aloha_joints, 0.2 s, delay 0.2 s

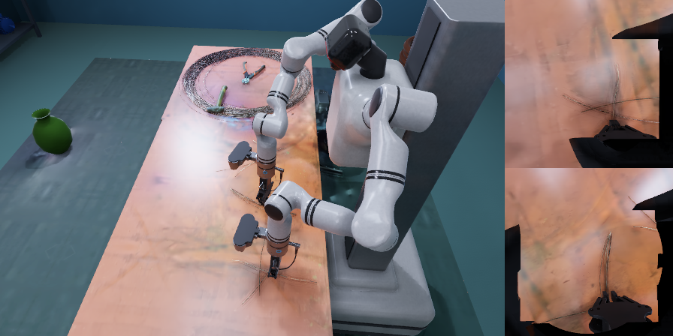R joints 105 126 -162 -35 -76 -61 271, 260 90 31, 0 0 -100, -37 -93 0, 12. L joints -9 -78 120 98 127 76 -198, 216 342 13, 0 0 -100, -20 -98 0, 1. Camera 244 816 930, 6 -70 -71, -100 -8 0
[-0.159, -1.366, 2.098, 1.703, 2.218, 1.325, -3.449, 0.02, 1.824, 2.205, -2.822, -0.608, -1.335, -1.070, 4.738, 0.19]

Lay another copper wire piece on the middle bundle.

[-0.158, -1.360, 2.094, 1.710, 2.212, 1.330, -3.452, 0.00, 1.831, 2.178, -2.821, -0.643, -1.335, -1.077, 4.755, 0.19]
